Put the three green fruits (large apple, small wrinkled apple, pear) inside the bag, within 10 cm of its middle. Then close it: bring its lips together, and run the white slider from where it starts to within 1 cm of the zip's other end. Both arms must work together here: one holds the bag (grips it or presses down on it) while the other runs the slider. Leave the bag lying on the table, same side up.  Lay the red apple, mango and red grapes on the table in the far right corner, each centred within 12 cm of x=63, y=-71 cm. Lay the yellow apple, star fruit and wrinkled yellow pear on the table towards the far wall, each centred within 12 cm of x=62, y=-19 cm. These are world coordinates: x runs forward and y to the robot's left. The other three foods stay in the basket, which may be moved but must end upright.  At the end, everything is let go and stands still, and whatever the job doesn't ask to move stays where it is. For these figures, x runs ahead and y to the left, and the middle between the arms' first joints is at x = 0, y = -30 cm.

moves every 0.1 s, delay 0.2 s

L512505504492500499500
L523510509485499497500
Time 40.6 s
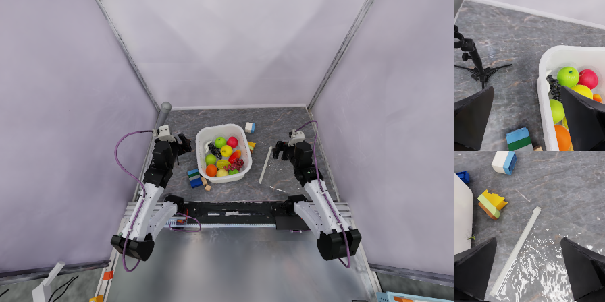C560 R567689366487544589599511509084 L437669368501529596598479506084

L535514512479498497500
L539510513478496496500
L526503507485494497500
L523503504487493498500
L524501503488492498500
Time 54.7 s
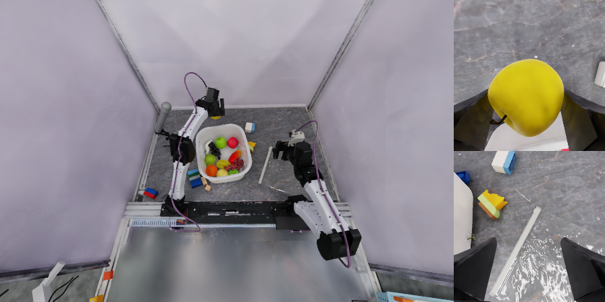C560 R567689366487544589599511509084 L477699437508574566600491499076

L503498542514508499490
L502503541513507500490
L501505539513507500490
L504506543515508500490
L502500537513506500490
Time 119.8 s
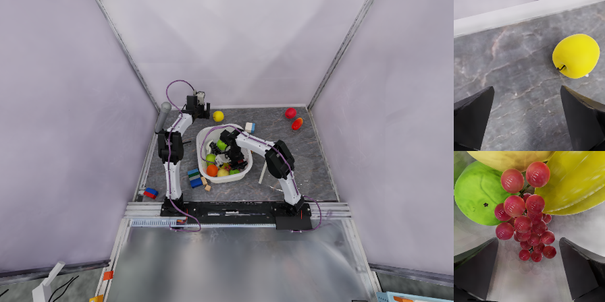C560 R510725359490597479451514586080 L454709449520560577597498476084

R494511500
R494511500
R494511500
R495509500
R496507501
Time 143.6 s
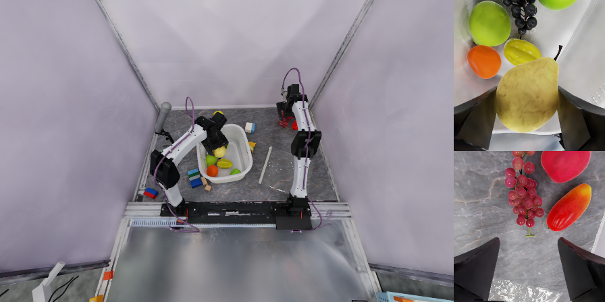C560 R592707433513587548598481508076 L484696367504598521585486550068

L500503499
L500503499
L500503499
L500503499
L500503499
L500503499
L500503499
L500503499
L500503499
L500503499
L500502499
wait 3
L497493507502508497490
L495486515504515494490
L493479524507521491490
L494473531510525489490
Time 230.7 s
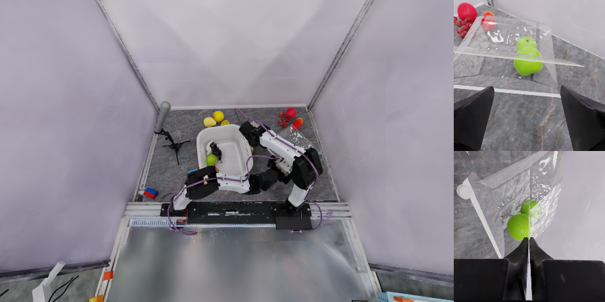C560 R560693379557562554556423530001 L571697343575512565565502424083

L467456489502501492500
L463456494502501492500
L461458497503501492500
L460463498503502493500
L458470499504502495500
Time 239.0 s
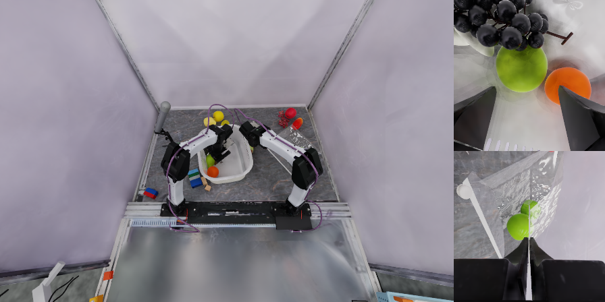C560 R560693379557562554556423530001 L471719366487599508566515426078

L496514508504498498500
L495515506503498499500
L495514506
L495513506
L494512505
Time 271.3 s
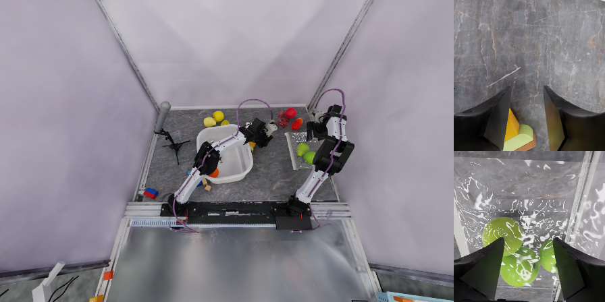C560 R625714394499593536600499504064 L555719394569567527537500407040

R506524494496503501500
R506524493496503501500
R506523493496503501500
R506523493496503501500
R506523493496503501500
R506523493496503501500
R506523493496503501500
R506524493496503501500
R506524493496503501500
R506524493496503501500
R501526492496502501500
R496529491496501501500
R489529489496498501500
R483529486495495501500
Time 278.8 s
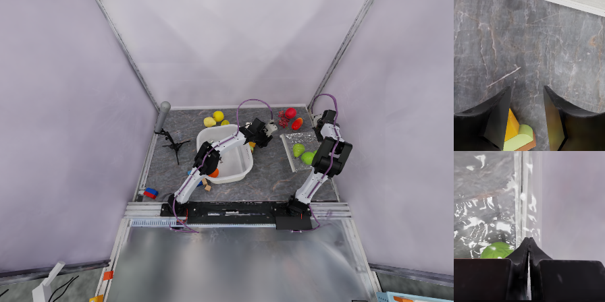C560 R642717393542583535588453504000 L555719394569567527537499407040

R467518488496502507500
R469519487496502507500
R472519487495502507500
R477520486495502507500
R478520486495502507500
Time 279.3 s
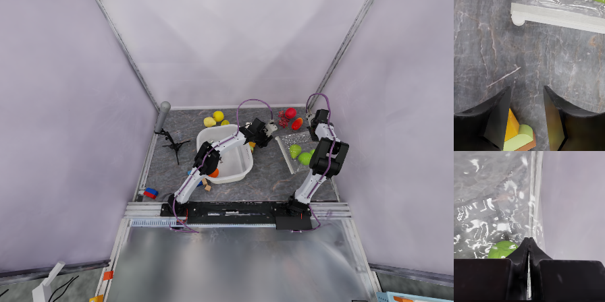C560 R634716394543583536588453503000 L555719394569567527537499407040

R477520485494502507500
R476520485494501507500
R475521485494501507500
R476521485494501507500
R479521484494501507500
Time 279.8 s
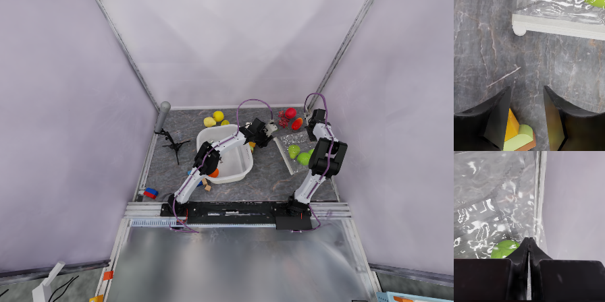C560 R631716395544582536588452502000 L555719394569567527537499407040

R482521484494501507500
R483521484494501508500
R484521484494501507500
R484521484494501507500
R485520485494500507500
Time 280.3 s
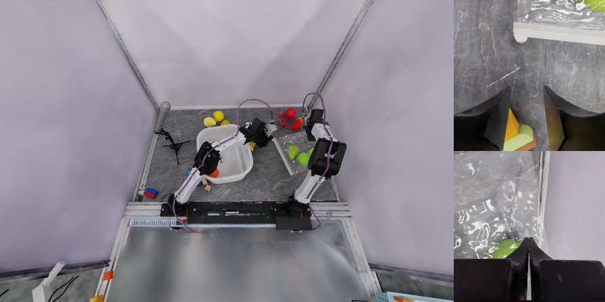C560 R630716395544582537588452501000 L555719394569567527537499407040

R486520486493500507500
R487520486493500507500
R487520486493500507500
R487520486493500507500
R483521485493500507500
R478521483493500507500
R474522482493500507500
R471523481493500507500
R472523480493500507500
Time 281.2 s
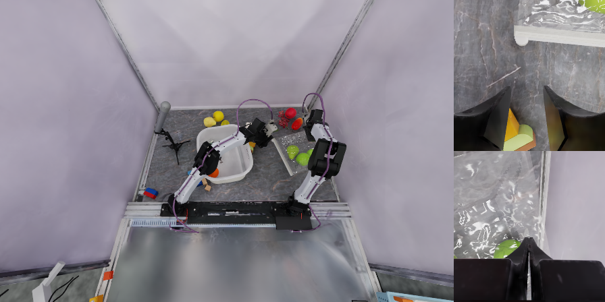C560 R628715394544582537588453500000 L555719394569567527537499407040

R473524480493501507500
R477524481493501507500
R481525482492501507500
R484509485492500507500
R485493487492500507500
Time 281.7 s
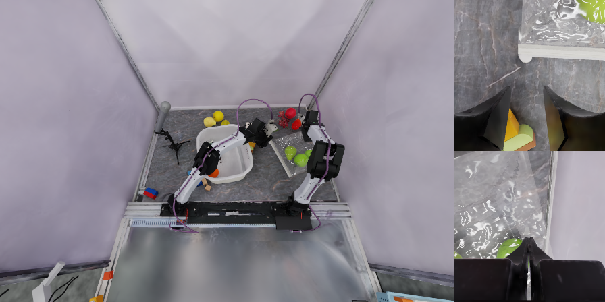C560 R623715393544581538588452500000 L555719394569567527537499407040

R480487486491498511500
R480483487492496513500
R479485488495493517500
R478488488497491520500
R476490486498489522500
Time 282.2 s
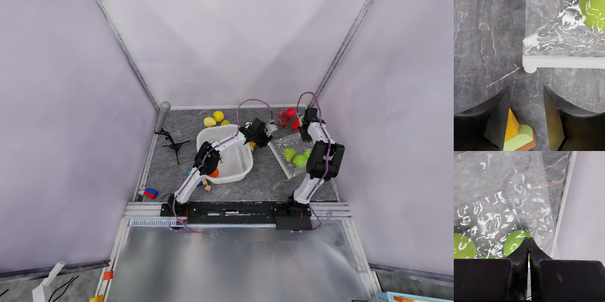C560 R616713391533588533593463507000 L555719394569567527537499407040

R476488487500488523500
R477486489501487522500
R476485491502486522500
R475486492502485522500
R475488492502485523500
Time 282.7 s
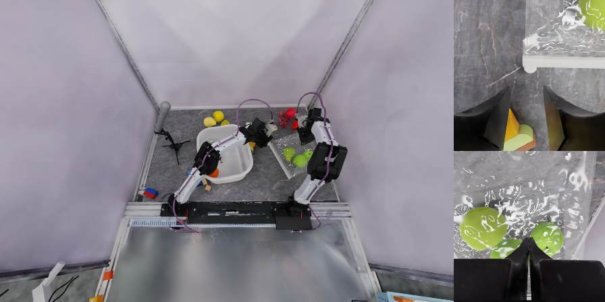C560 R606713386504595530598490518000 L555719394569567527537499407040

R482497494502488517500
R489507497503491512500
R496509499503494506500
R500516499502496504500
R504516502503498501500
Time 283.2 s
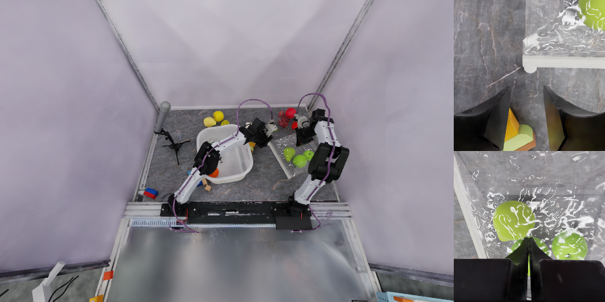C560 R597712383479593529595512530000 L555719394569567527537499407040

R507517505503499500500
R507516505503499499500
R507519505
R507522505
R508525505
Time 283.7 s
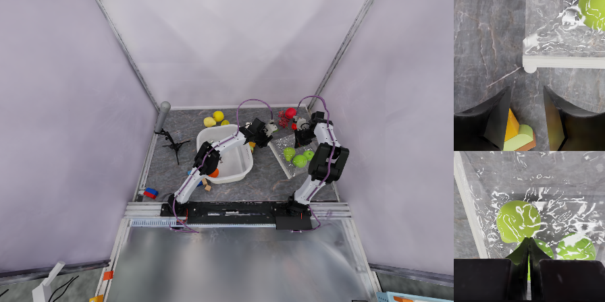C560 R596714382476592530594515531000 L555719394569567527537499407040

R508527504
R509530504
R509532504
R509532504
R509532504
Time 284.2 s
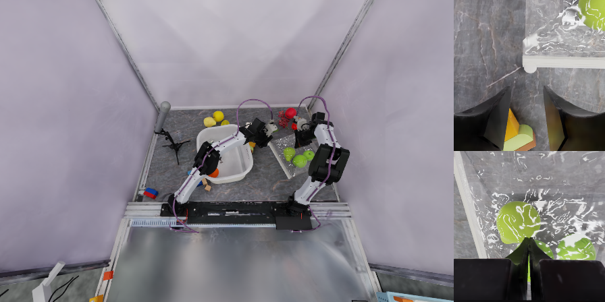C560 R596714382475591532594514531000 L555719394569567527537499407040

R509532504
R509531505
R509532504
R509532504
R509532504
R508532504
R509532504 L505500501
R509532504 L511501502
R509532504 L515501503501501500500
R509532504 L515504503
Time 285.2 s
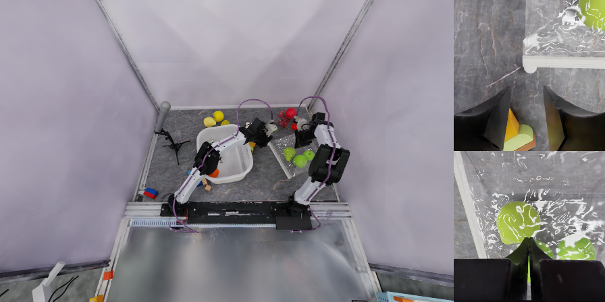C560 R596714382475591533594514531000 L555719394569567527537500407040

R509532504 L514506500
R508532504 L515505498
R509532504 L511504495
R509532504 L506504493
R509532504 L501509492498500502500
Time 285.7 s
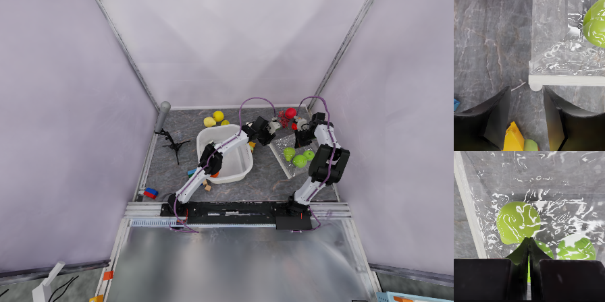C560 R596714382475591533594514531000 L561719398570565529537501407040

R509532504 L501509495
R509532504 L502511496
R509532504 L503513497
R509532504 L504510498
R509532504 L505507499
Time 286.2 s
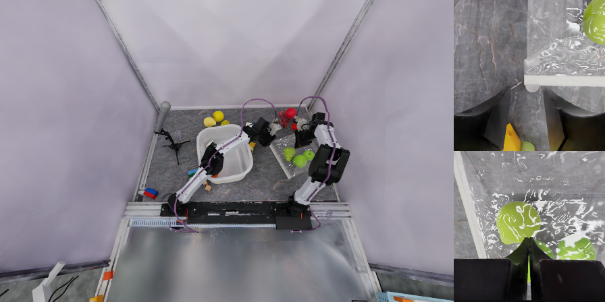C560 R596714382475591533594514531000 L560723397568568527537500407040

R509532504 L505508498
R509532504 L504505498
R509532504 L505501498
R509532504 L505499498
R509532504 L504499498
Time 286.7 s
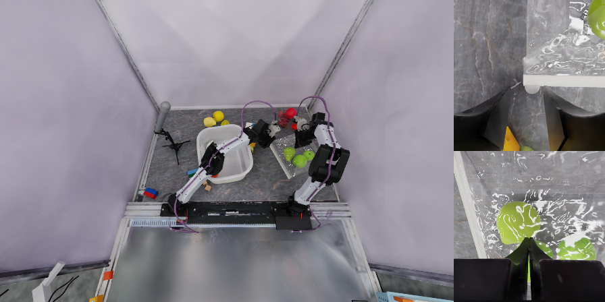C560 R596714382475591533594514531000 L560726397568568527537500407040

R509532504 L504499498
R509532504 L504499498
R509532504 L504499498
R509532504 L504499498
R509532504 L504499498
R509532504 L504499498
R509533504 L504499498501500499461
R509532504 L504499498501500499461
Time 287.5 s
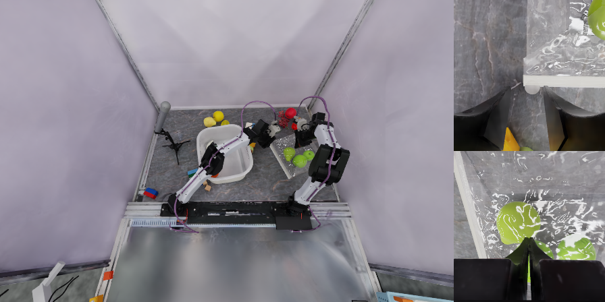C560 R596714382475591533594514531000 L560726397568568527537500407040

R509532504 L504499499501500499474
R509533503497499498500 L502499501501500499486
R509533503497499498500 L502499501501500499486
R509532503497499498500 L502499501501500499486
R509532503497499498500 L502499501
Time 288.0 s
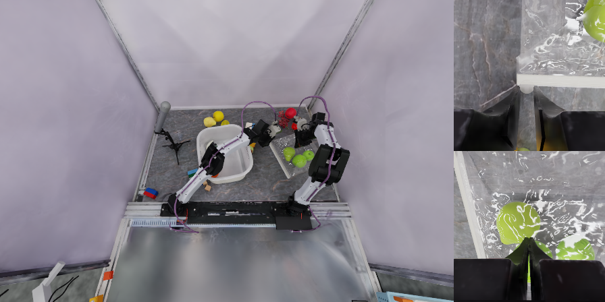C560 R596714382475591533594514532000 L561726396569568526537499407015

R509532503497499498500 L502499501
R509532503497499498500 L502499501
R509532503497499498500 L502499501
R509532503497499498500 L502499501
R509532503497499498500 L502499501
R509532503497499498500 L502499501
R509533503497499498500 L502499500
R509533503497499498500 L500498500501500500520
R509533503497499498500 L499497500501500500520
R509532503497499498500 L499489499501502500518
R509533503497499498500 L500478497501505499500
R509532503497499498500 L506471499501505498500
R509533503497499498500 L512467501501504498500
R509533503497499498500 L513477500502504497500
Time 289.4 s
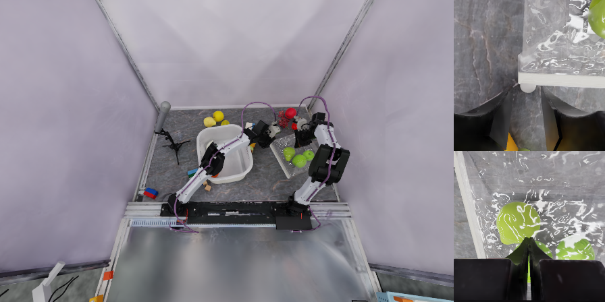C560 R596714382475591533594514532000 L560726397568568527538500407034

R509532503497499498500 L504501493498504501500
R509532503497499498500 L494525484493504507500
R509533503497499498500 L494524486493504507500
R509533503497499498500 L497521488495504505500
R509532503497499498500 L498519489496504504500
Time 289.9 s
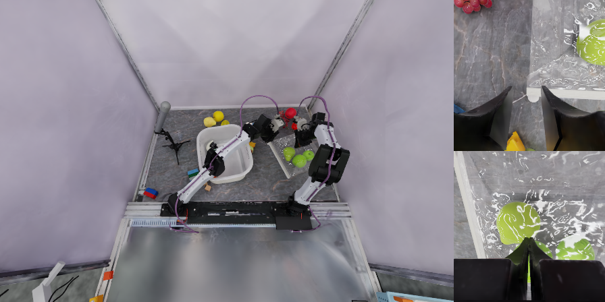C560 R596714382475591533594514532000 L565714400572562531537503407034

R509532503497499498500 L499518490496504504500
R509532503497499498500 L499517491496503503500
R509533503497499498500 L501515493497503502500
R509533503497499498500 L502514495498502502500
R509533503497499498500 L502515497
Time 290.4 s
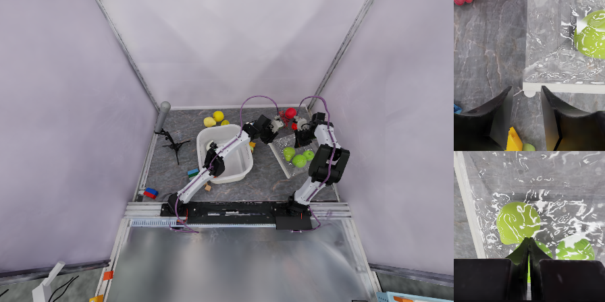C560 R596714382475591533594514532000 L564715398571564528536501407034

R509533503497499498500 L501515498
R509533503497499498500 L501516498
R509532503497499498500 L501517498
R509532503497499498500 L502516498
R509533503497499498500 L502516498
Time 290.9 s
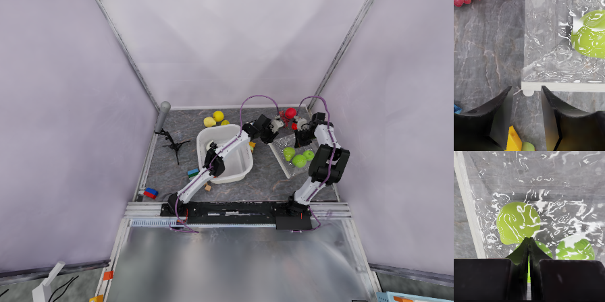C560 R596714382475591533594514532000 L564715397572564527535501406034

R509533503497499498500 L502516498
R509533503497499498500 L502517498
R509533503497499498500 L502517498
R509532503497499498500 L503522499499498500500
R509532503497499498500 L504522499498498502500
R509532503497499498500 L504522499498498502500
R509533503497499498500 L503525499498498502500
R509532503497499498500 L503525499498498503500
R509532503497499498500 L503525499498498503500
R509532503497499498500 L503525499498498503500
R509532503497499498500 L503525499498498503500
R509532503497499498500 L503525499498498503500
R509533503497499498500 L503525499498498503500
R509533503497499498500 L500500500500500500500
R509532503497499498500
R509533503497499498500 L500500500
R509532503497499498500 L500499500
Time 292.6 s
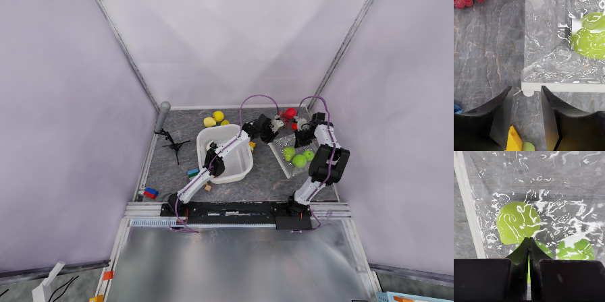C560 R596714382475591533594514532000 L564714397572564528535501406034

R509533502497499498500 L500498500
R509533503497499498500 L500497500
R509532503497499498500 L500496500
R509532503497499498500 L500495500
R509533503497499498500 L500493500
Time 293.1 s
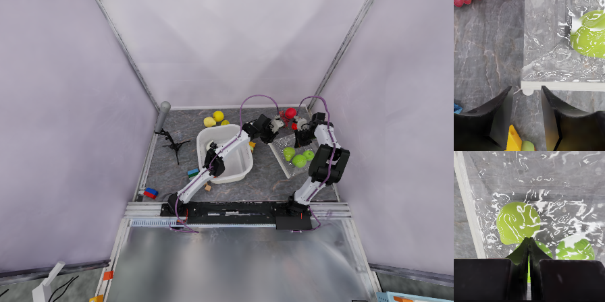C560 R596714382475591533594514532000 L563714397572564527535501406034

R509532503497499498500 L500492501
R509533503497499498500 L500491501
R509533503497499498500 L500490501
R509532503497499498500 L500489501
R509533503497499498500 L500488500
R509532503497499498500 L500488501
R509532503497499498500 L500488501
R509532503497499498500 L500487501
R509532503497499498500 L500487501
R509532503497499498500 L500488501
R509532503497499498500 L499481500
R509533503497499498500 L498474499
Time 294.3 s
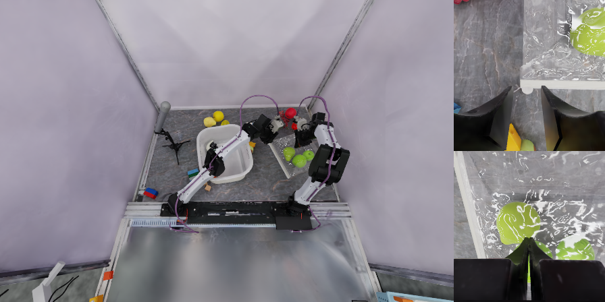C560 R596714382475591533594514532000 L563715397571565527535500406034

R509532503497499498500 L497468498503500497500
R509532503497499498500 L496461498504500495500
R509532503497499498500 L497460499504500494500
R509532503497499498500 L498460500505500494500
R509533503497499498500 L500467501505500494500
R509533503497499498500 L499505500
